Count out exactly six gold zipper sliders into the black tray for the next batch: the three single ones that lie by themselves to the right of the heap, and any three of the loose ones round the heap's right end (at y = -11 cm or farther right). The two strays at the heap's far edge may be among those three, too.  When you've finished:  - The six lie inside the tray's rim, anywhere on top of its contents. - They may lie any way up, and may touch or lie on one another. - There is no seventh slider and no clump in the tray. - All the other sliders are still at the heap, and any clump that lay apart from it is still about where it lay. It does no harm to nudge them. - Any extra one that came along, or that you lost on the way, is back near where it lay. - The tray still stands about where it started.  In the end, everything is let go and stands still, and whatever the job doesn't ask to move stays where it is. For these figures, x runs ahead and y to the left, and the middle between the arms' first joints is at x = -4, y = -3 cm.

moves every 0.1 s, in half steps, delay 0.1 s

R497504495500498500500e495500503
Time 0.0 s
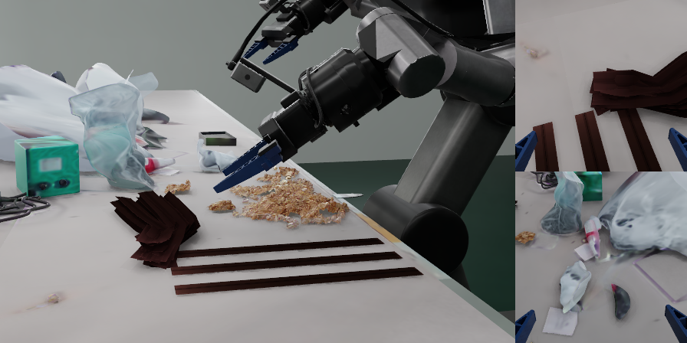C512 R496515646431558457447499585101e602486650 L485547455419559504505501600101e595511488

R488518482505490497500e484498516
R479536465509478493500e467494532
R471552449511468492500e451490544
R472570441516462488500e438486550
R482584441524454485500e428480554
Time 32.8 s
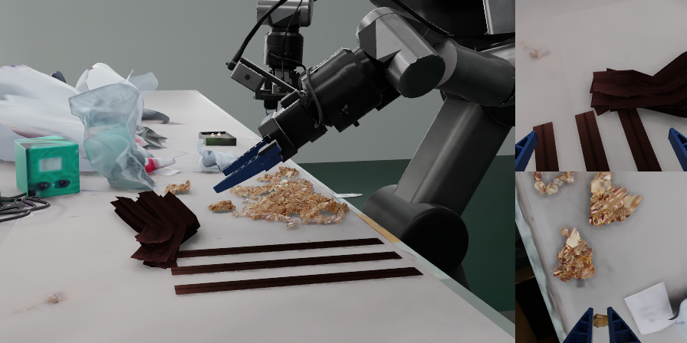C512 R510556608496600496400496500011e530458665 L485547455419559504505501600101e595511488

R492490511
hold
hold
hold
R494498499e500502500
R475502505499500504490e500506500
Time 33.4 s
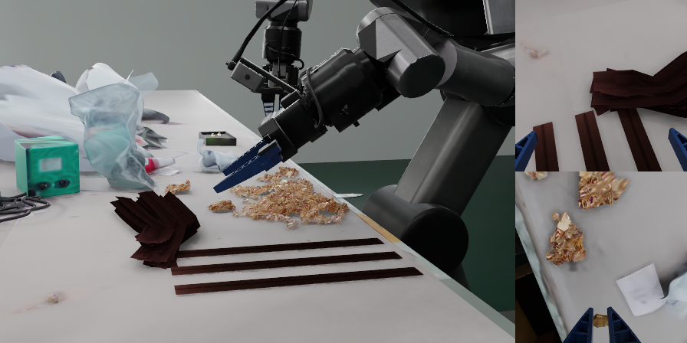C512 R509554611494600496400494502011e531454667 L485547455419559504505501600101e595511488

R446508512501504508490e500510498
R421512519500506512490e503516496
R401514528500508516490e504522499
R387514544499510518490e508524499
R378512563501514518490e510526497
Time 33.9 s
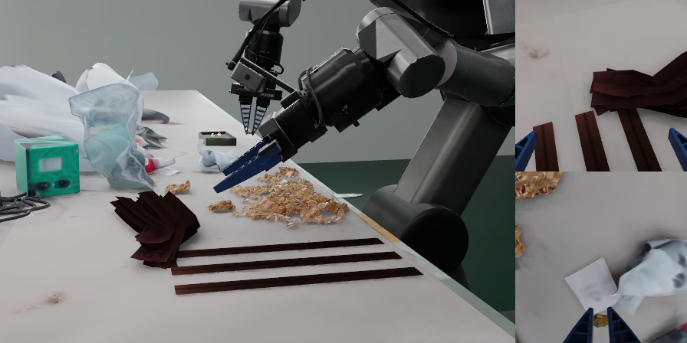C512 R491556616485599497401485505011e532458667 L485547455419559504505501600101e595511488

R377510583503518519490e512530498
R382510604503520519491e514532498
R393510628506522517490e518532499
R412510651506526515490e520532499
R438512665506530513490e524532499
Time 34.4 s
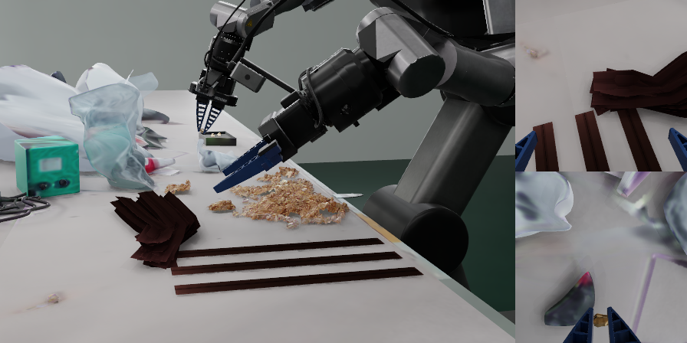C512 R462558641469595504407468518011e536465667 L485547455419559504505501600101e595511488

R466516679509530509490e526530500
R496520683511530506490e526528500
R522522683510532503490e526526500
R544524672510530501490e528524500
R561524654508528499490e526520500
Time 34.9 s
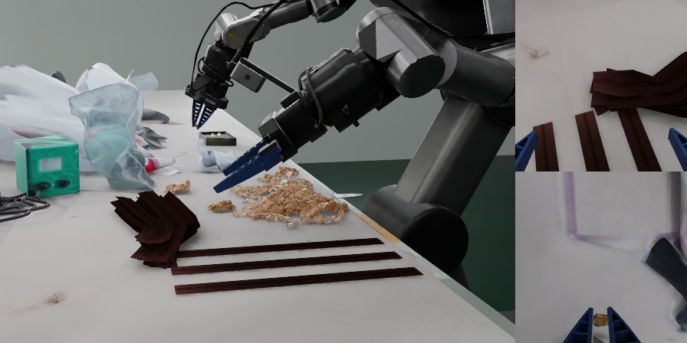C512 R458562686465592520416460536011e542471667 L485547455419559504505501600101e595511488

R570524633507524497490e524516501
R567522607507520497490e520512501
R556516575504516499490e516510500
R536510544502508498490e510506499
R516504518e502502498
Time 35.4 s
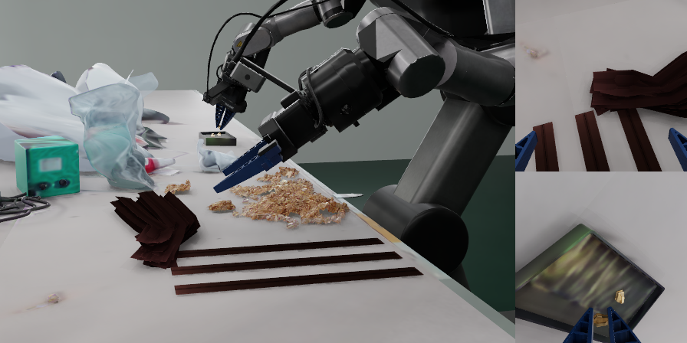C512 R472566713471591531422459547011e547475667 L485547455419559504505501600101e595511488

R504502503
R500502500
hold
hold
hold
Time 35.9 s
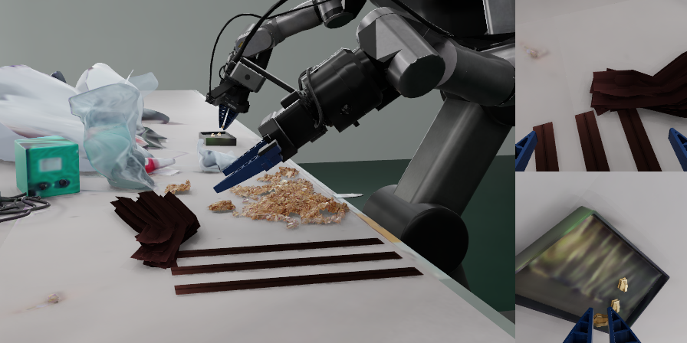C512 R473567714472591531422459548011e547475667 L485547455419559504505501600101e595511488

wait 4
R500510500
R500520500
R500520498
R500514498
R500506500500500500514
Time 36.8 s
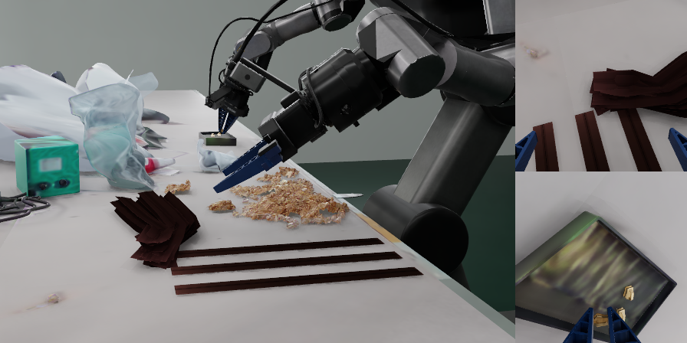C512 R473570714471591531423459549011e546477666 L485547455419559504505501600101e595511488

R502502500500500500508
R502500500500500498506
hold
hold
hold
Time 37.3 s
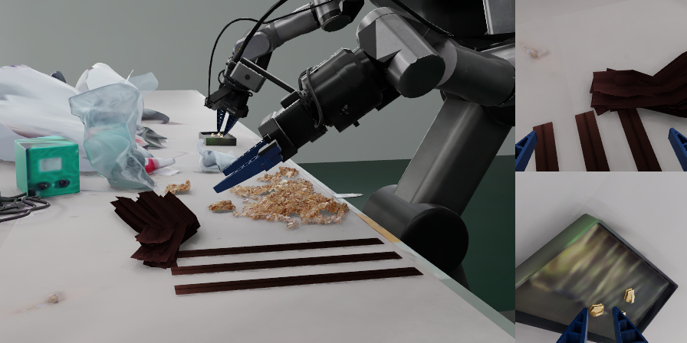C512 R473570714471591531423459549019e546477665 L485547455419559504505501600101e595511488

R505482495
R504464488
R506444458500492498500
R512436429499484496500
R516432415497480492500
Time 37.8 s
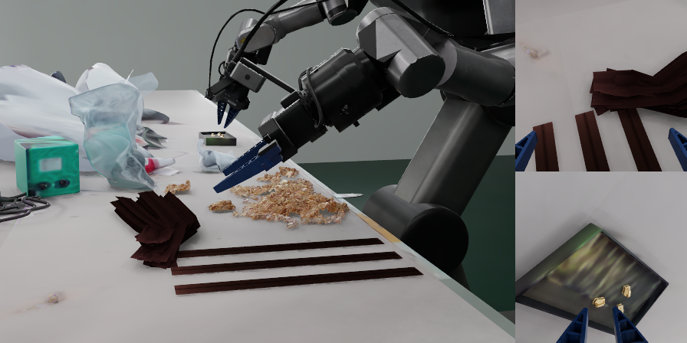C512 R474562707472591529421461547019e551472669 L485547455419559504505501600101e595511488

R520434418497482492500
R514432415497482493500
R516434413497482493500
R514432415497482493500
R514432415497482492500
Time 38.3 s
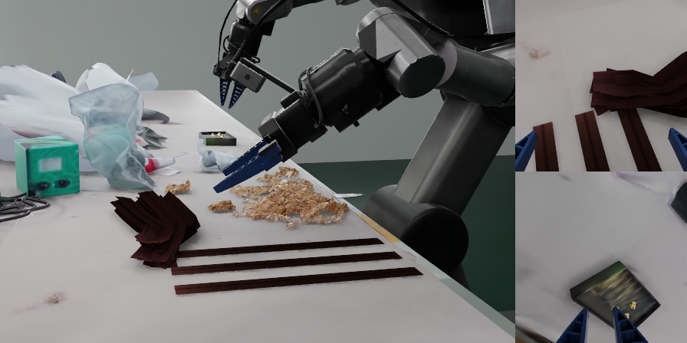C512 R478546685474594521412468535019e557459676 L485547455419559504505501600101e595511488

R512432415497482493500
R511432413497482493500
R513432413497482493500
R511430413497482495500e478438501
R509440424497484495500e474434498
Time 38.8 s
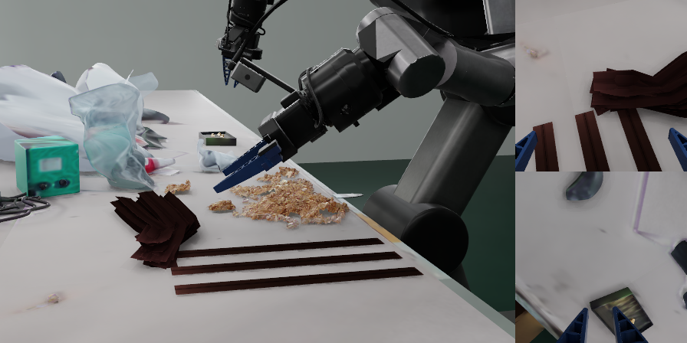C512 R482529662478597514406475523019e555448677 L485547455419559504505501600101e595511488

R509450439501484494500
R505472468500492498500
R497486490
Re498492500
Re496490499
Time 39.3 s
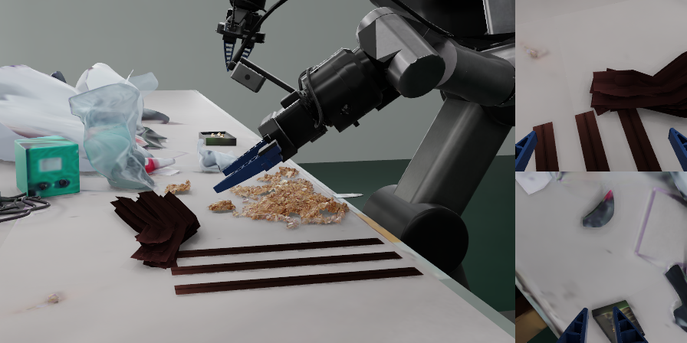C512 R483521652479597511404478516019e552440677 L485547455419559504505501600101e595511488

hold
hold
hold
R500504498e496496499
R501510496498502500500e496504499
R505522495494504497500e498518500
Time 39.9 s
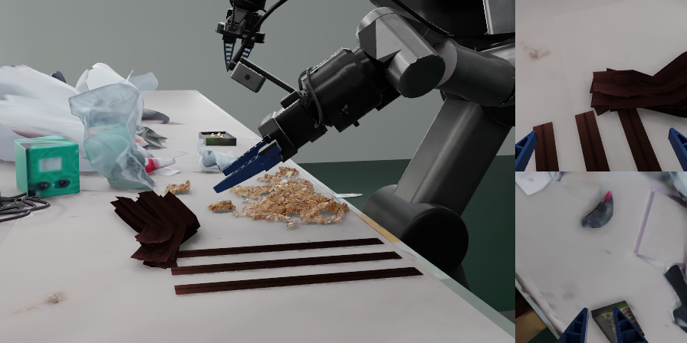C512 R483521652479597511404478516019e552440677 L485547455419559504505501600101e595511488

R503534490490508497500e500534500
R505548480488508496500e498546500
R507558467485508494500e493556495
R507566451483506491500e487564490
R505572434481504491500e480570485
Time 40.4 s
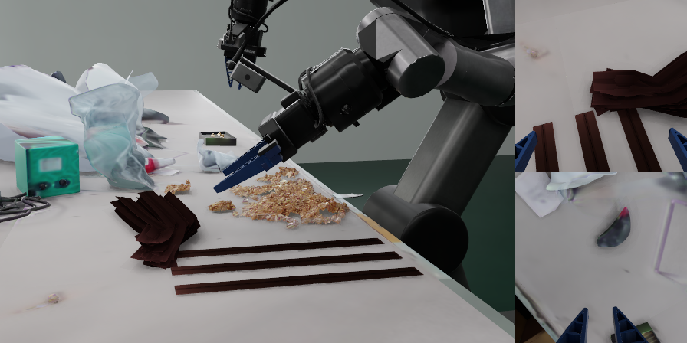C512 R485532647484599502404484523019e551450676 L485547455419559504505501600101e595511488

R507578412481498491500e473574478
R507578394481494489500e462576468
R510576376482488487500e451574459
R509570364484482488500e443570447
R515562355487476490500e438562439
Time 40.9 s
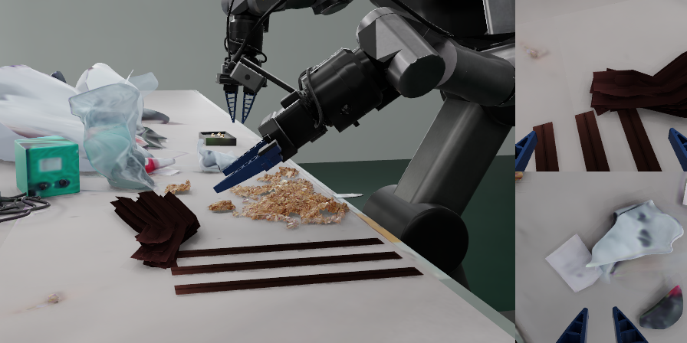C512 R488552622494599486402497520019e542468668 L485547455419559504505501600101e595511488

R517554351491472493500e433554432
R521546355495468493500e430542425
R521536366499466496500e430532421
R519528380502464500500e433520420
R519524396506464503500e439510420
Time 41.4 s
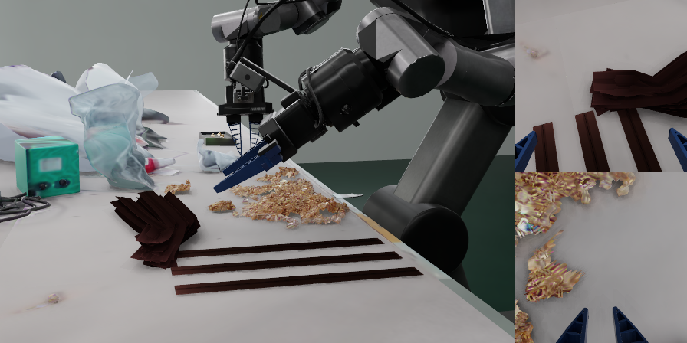C512 R493564587505598481400504494019e526479651 L485547455419559504505501600101e595511488

R516518413507466505500e444504423
R512514429509468507500e453498431
R508512447509472507500e460494438
R505508462509478507500e471492449
R499506476507484505500e479492465
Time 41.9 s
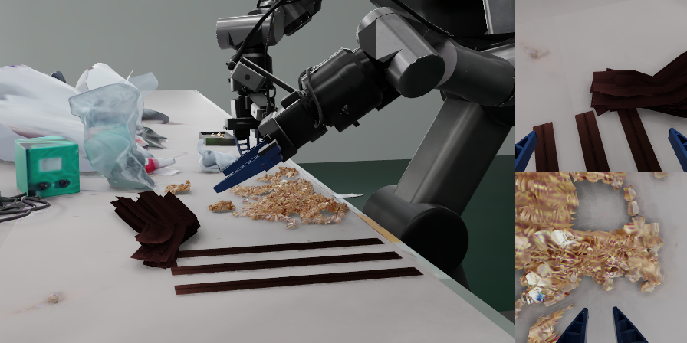C512 R497568567504599490406501466019e514480633 L485547455419559504505501600101e595511488

R500504486504490503500e487494478
R499502496e495498493
hold
hold
hold
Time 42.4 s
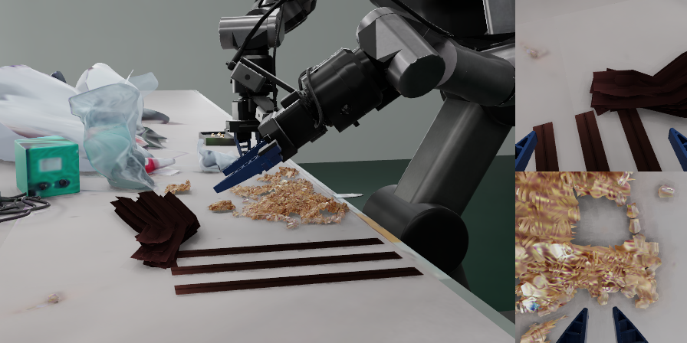C512 R497569565504600492408500461019e512479629 L485547455419559504505501600101e595511488

hold
R497512508
R492522511
R492526513
R497526508
R502526502e497500493
R502522500e497500492
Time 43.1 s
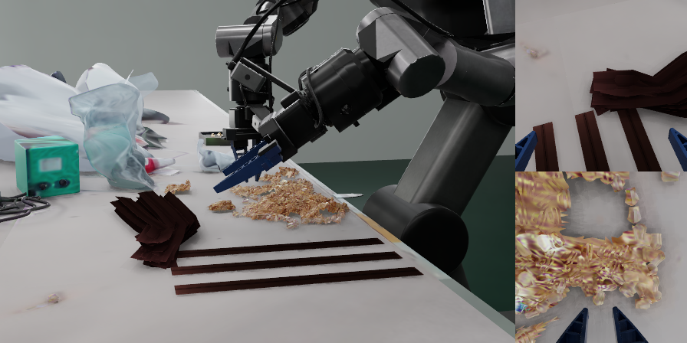C512 R496574567504600492408500462019e513480629 L485547455419559504505501600101e595511488

R500518500
R503512494
R505510495
R505506495
R503504496
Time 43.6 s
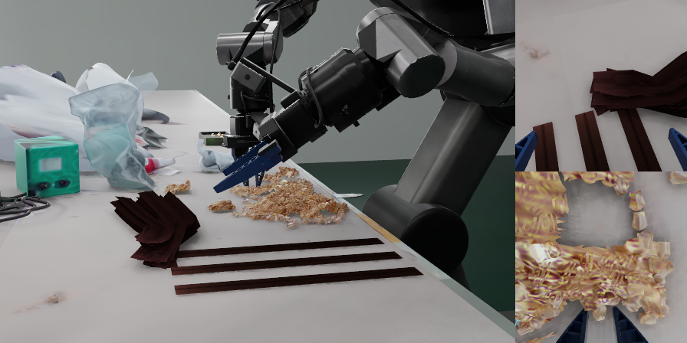C512 R496577566504600492408500461019e513481628 L485547455419559504505501600101e595511488

R502502498500500500488
R502502500500500500488
R502502502500500500493
hold
hold
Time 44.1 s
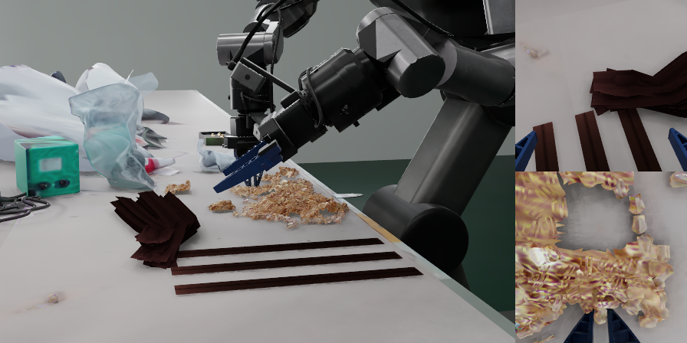C512 R496577565504600492408500461010e512481627 L485547455419559504505501600101e595511488

hold
R502482502
R502462502
R492436529501506504491
R484422558503514507491
R478422582505516509491e495430574
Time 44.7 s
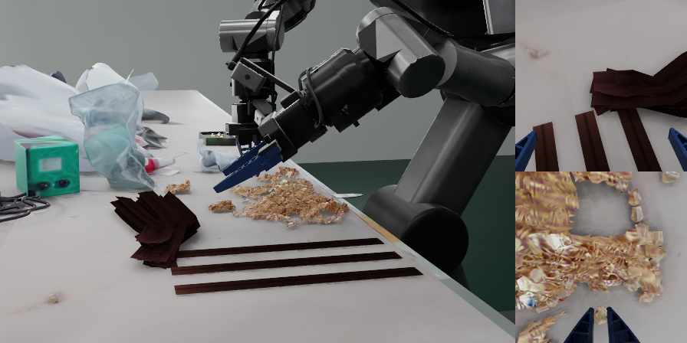C512 R496568569502600493407500464010e512476632 L485547455419559504505501600101e595511488

R478428586503516508491e501424575
R479430592505514509491
R481432592505514507491
R481438578503514507491
R482448568503512507491
